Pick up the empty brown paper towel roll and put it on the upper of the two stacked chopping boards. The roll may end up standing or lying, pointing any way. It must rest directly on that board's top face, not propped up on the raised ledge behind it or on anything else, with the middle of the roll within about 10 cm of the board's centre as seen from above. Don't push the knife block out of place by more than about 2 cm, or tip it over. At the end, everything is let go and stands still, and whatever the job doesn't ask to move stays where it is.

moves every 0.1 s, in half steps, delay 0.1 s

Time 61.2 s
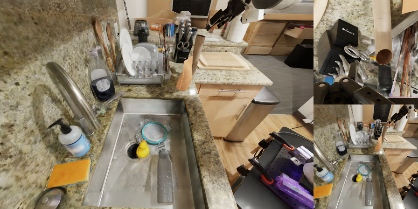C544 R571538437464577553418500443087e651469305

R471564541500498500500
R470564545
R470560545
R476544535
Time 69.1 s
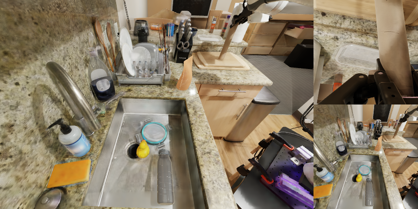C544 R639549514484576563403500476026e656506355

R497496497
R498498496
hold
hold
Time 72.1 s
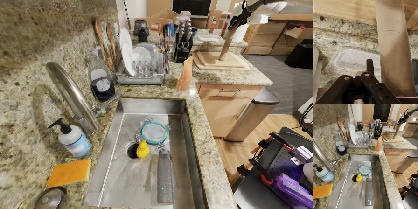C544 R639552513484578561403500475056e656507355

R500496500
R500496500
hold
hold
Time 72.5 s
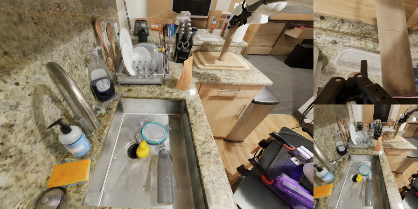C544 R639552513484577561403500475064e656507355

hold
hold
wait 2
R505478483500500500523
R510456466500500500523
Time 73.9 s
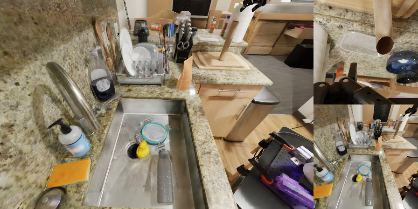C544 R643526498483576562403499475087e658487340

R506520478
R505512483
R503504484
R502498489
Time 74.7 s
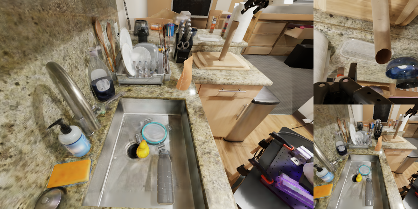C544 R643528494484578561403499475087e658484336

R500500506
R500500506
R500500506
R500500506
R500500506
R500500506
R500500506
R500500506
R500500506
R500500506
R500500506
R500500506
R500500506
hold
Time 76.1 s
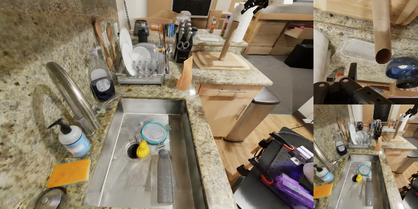C544 R643528495484578561403500475087e658484336

hold
hold
hold
hold
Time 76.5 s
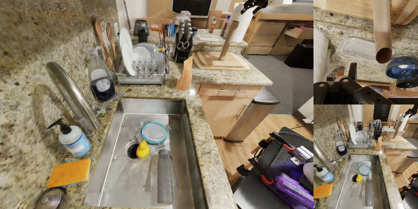C544 R643528495484577561403500475087e658484337

hold
hold
hold
hold
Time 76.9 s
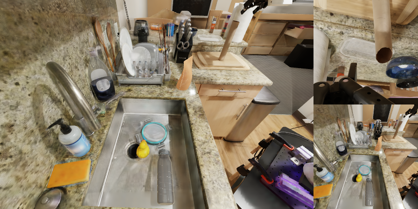C544 R643528495484577561403500475087e658484337

hold
hold
hold
hold
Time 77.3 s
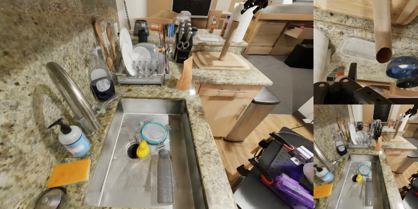C544 R643528495484577561403500475087e658484337

hold
hold
hold
hold
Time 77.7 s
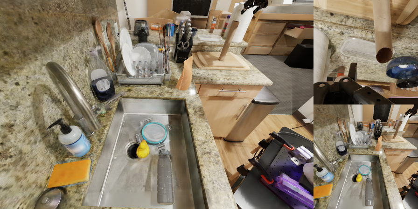C544 R643528495484577561403500475087e658484337

done
